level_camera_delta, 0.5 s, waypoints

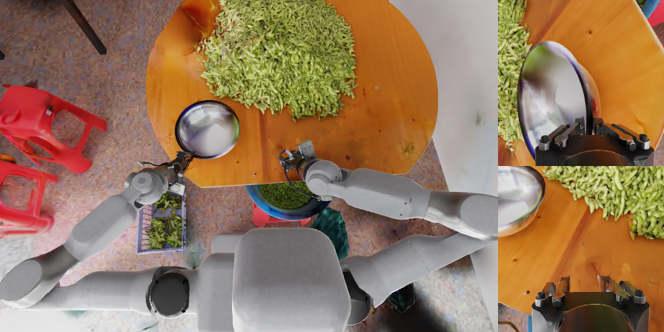R 120 1006 370, -25 81 53, 90 0 43, 40. L -226 1046 391, 31 71 63, -28 70 -66, 11. Camera 1117, -1 95 31, 100 1 0

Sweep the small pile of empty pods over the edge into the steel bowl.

R499500501500500500499 L499500502501499500489
